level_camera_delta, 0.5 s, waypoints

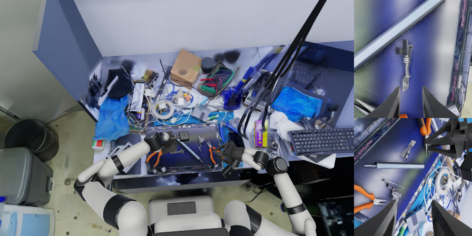R 169 1039 262, -72 66 21, -53 -72 45, 35. L -24 1159 318, 35 93 -9, 15 -15 -98, 22. Camera 1246, -1 92 38, 100 1 0

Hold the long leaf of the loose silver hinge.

R487528508486510522490 L505529503501500500499
